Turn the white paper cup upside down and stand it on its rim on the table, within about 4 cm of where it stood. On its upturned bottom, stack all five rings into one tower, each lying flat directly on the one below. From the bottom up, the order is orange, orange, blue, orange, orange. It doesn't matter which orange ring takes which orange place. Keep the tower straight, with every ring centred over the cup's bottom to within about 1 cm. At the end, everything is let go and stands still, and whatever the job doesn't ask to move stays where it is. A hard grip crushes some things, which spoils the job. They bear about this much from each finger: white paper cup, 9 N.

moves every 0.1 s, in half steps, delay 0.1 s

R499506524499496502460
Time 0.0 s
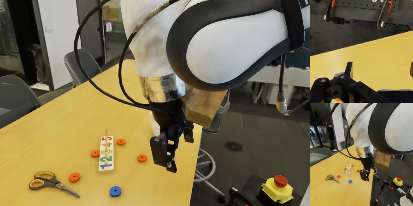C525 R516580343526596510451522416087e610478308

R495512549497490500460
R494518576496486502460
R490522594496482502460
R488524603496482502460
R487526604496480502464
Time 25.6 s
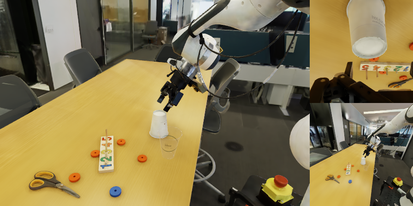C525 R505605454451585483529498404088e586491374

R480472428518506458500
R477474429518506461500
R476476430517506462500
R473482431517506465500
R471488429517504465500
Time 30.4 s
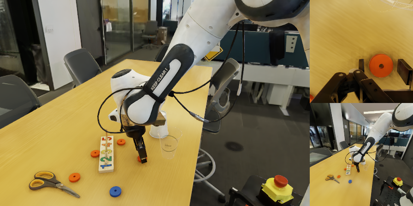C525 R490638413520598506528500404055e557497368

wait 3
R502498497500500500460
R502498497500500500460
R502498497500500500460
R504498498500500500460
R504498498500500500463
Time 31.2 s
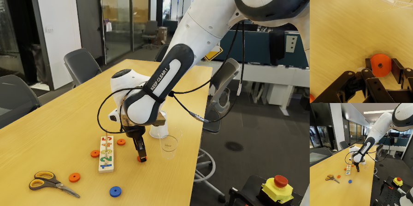C525 R489638413520598506528500404036e557497368

R504498498500500500463
R504498498500500500463
hold
hold
hold
hold
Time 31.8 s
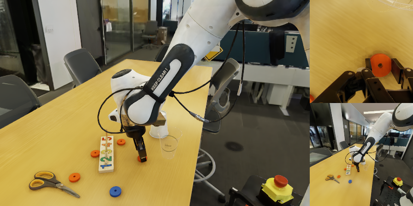C525 R490638413520598506528500404036e557496368

R500472500
R499444502
R500408500
R504382495
R508366496
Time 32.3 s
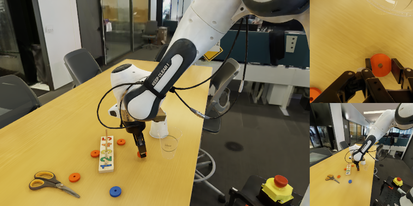C525 R489632414519598508527502404036e559494365

R513362503494498498490
R521378522493498499490
R526394538493498499490
R529422553491498498490
R526444564491498498490
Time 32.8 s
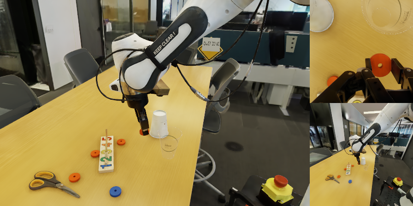C525 R492609419519598510527504404036e567485357

R524464570488498499490
R522474576488498499490
R520482579488498499490
R516490581489498501490
R514498582489498501490
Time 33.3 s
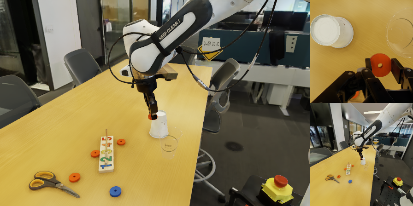C525 R499602433520597510527505404036e570485358

R513502584487498500490
R512508585487498500490
R510512584489496501490
R502514562489496501490
R500518556490496500490
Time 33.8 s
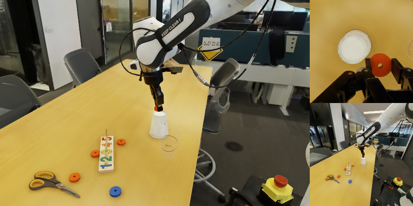C525 R505601448520598510526504404036e570488364

R497520549490498500490
R499520547490498500490
R501520544491496498490
R497516533491496498490
R496518528491496498490
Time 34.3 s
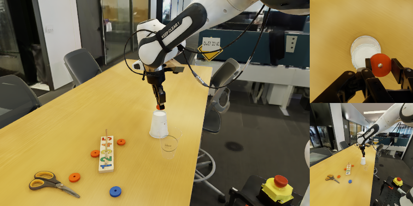C525 R507603455520598509526503404036e569491368

R494518523493496499490
R497520523493496499490
R499520524493496499490
R497522526493496499490
R496522528493496499490
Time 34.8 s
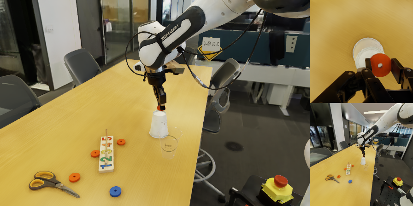C525 R508605457520598508526502403036e569492370

R494518523494496501490
R492514519496496499490
R492510517496496499490
R492508517496496499490
R490508515496496499490
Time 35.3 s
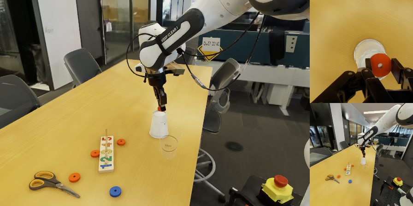C525 R508607459520598507526502403036e568494372

R490508515496496499490
R493508512496496499490
R495506509
R498502503
hold
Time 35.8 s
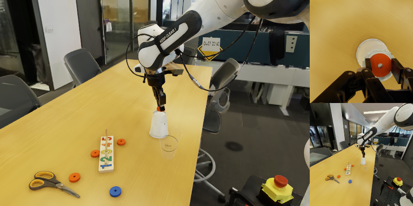C525 R507608461520598506528501404036e567495374

R500496497
R501496496
R501498496
R502498497
R502500497
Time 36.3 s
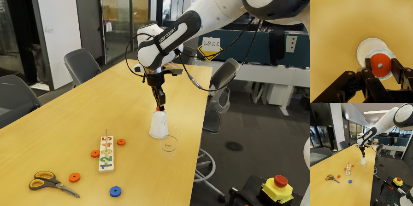C525 R507608461520598506528500404036e567496374

R504500498
R502500497
R502500497
R502500497
R502500497
R502500497
R502500497
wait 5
R497504498
R494512495
R494516495
R491518498
R492514501
R489512504
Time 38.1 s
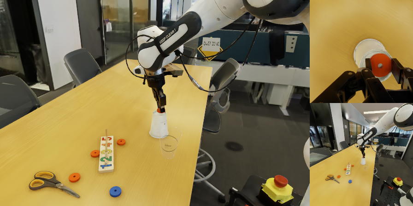C525 R508609459521598505529499404036e567496374

R489510504
R488508506
R489508507
R489508507
R491508505
R492508504
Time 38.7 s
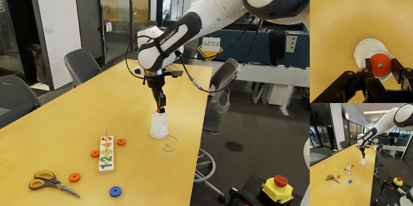C525 R507610460520598506528500404036e567496374

R493508502500502500519
R496506502500502500519
R498504503500500500519
R498500506500500500513
R501498506
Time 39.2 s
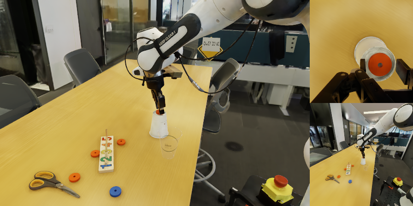C525 R506611459520598506528500404055e567496375

R501498506
R499498504
hold
hold
hold
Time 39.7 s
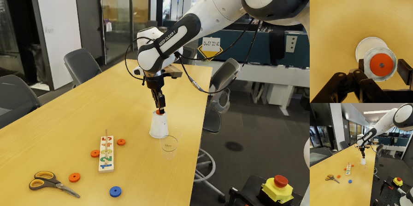C525 R506611460520598506527500404055e567496375

hold
hold
R498478496
R495456493
R474468482498500503500
R453486466497500508500
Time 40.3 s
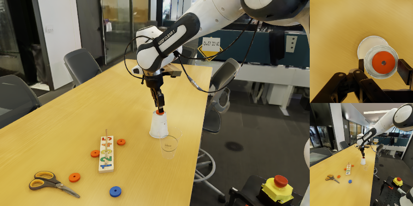C525 R505609461520598507528501404055e566497375

R439508452494502511500
R429524445493504512500
R425536446493504512500
R424544451495504513500
R425546454493506515500
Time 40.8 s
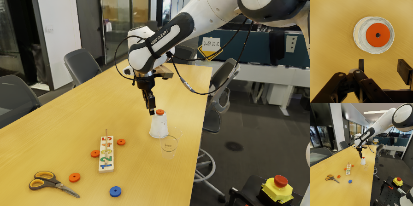C525 R494611454516599506529501404055e564498374

R422546457493506515500
R422546457493506515500
R420544460493506515500
R420546460493506515500
R423546462493506515500
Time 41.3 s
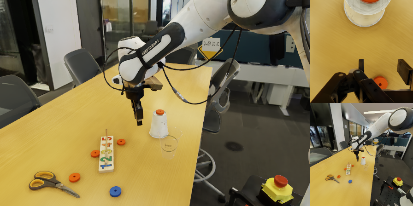C525 R480620446510599504528501404055e559502376

R443534473495506513500
R449530475496506512500
R453526479496506512500
R456524478494504511500
R460522479494504511500
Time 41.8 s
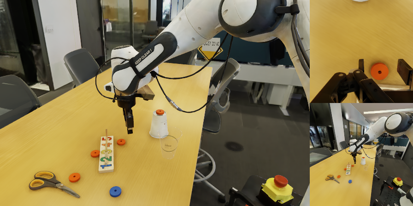C525 R472627442506600503527501404055e555506377

R464518482495504509500
R467514484495504509500
R470512484495504509500
R471510485497506508500
R474510485497506508500
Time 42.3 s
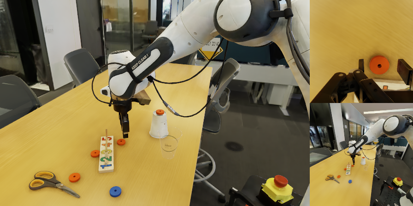C525 R468630440503600502527501404055e553509378

R474510485497504508500
R477508487495504506500
R480504490495504506500
R483500492495504506500
R486498492495504506500
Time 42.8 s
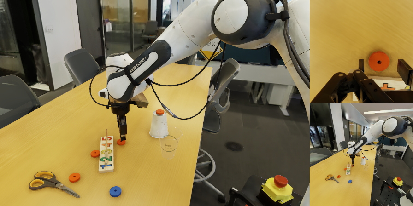C525 R466632439503600502527501404055e552510379

R489496491495504506500
R489496491496504505500
R489496491496504505500
R491498493496504505500
R494498495
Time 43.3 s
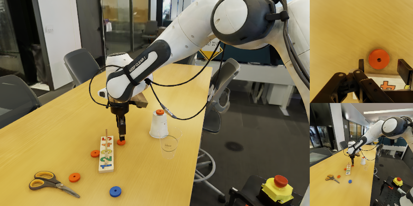C525 R465632439501600501526500403055e552511379

hold
hold
hold
hold
hold
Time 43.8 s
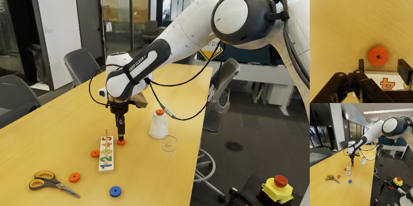C525 R464632438500600500524500403055e552511379

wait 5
R503514500
R504526498
R506534499
R506538499
R506532502
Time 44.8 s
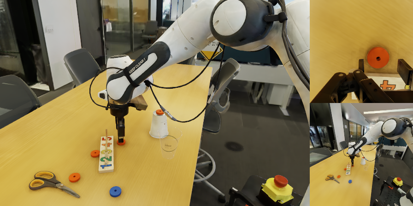C525 R464635438499600499524499403055e552512380

R506524505
R507514508
R507506508
R505502509
R505500509
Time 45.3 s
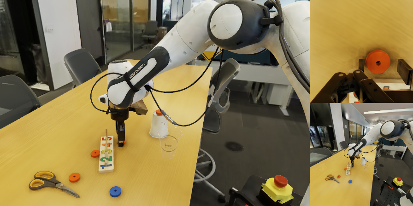C525 R464639437499600498524498403055e551514381

R505500509
R505500509
R507500508
R505500507
R502498504504498498460
R500498500502498497460
R498498499501500498460
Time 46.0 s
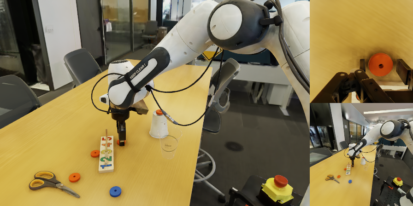C525 R465639438500600499525499403047e551514381

R498498499501500498460
R501498498501500498463
R503498500500500500463
R503498500500500500463
hold
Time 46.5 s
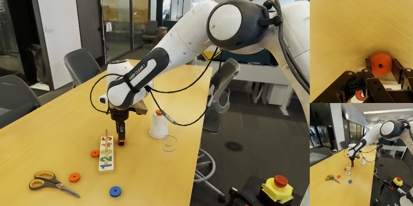C525 R464639438500600500525500403036e551514380

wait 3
R503470500
R503440500
R519410508
R540388511
R560394514
R573408511493498499490
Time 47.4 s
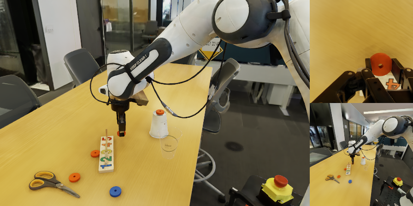C525 R466628442500600504524503403036e553509378

R578426508490498500490
R579440506490496500490
R576446506490496500490
R576446506492496501490
R576446506490496503490
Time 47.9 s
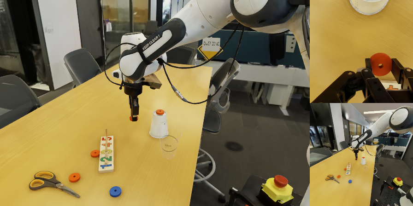C525 R479614450501600504523504403036e562500376

R576448506490496503490
R577450509490494503490
R574456510490494503490
R554470499490494503490
R548480497492496504490
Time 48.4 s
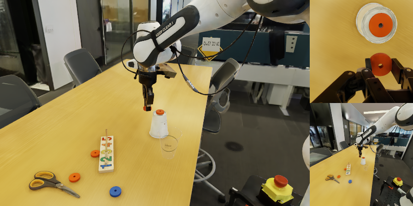C525 R493606457501600503523503403036e568495374

R541490494493496502490
R538494494493496502490
R535494494492496504490
R525494491492494504490
R520498490492494504490
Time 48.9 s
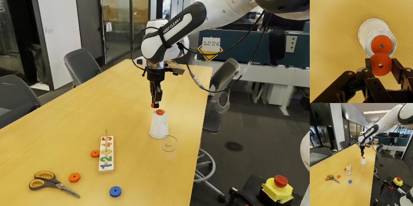C525 R501604460502600503523502403036e572493373

R516502490495496503490
R514506488495496503490
R515506491495496503490
R515506494495496503490
R514508495496496505490
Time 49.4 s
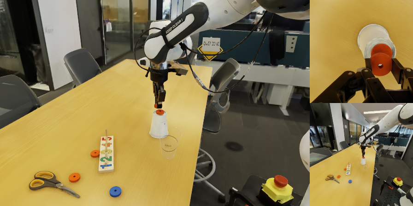C525 R504605460502600502523501403036e573493373

R509506495495496506490
R503504492495496506490
R499500492495496506490
R496500492495496506490
R495500491497496508490
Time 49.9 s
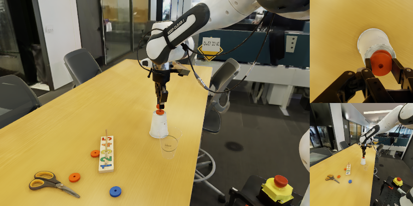C525 R506606461503600501523501403036e573493373

R495500491497496508490
R496500492498496506490
R498498493
R497498495
R498496496
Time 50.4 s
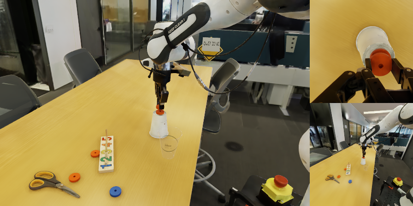C525 R506606460500600500525500403036e574493373

hold
hold
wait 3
R500510503
R502518504
R500522503
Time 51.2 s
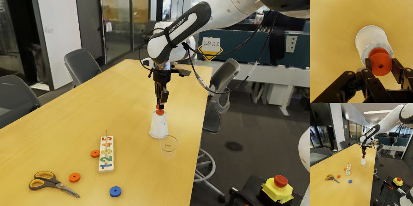C525 R506606460500600500525500403036e574492373

R500522503
R499518504
R498514506
R498512509
R497510510
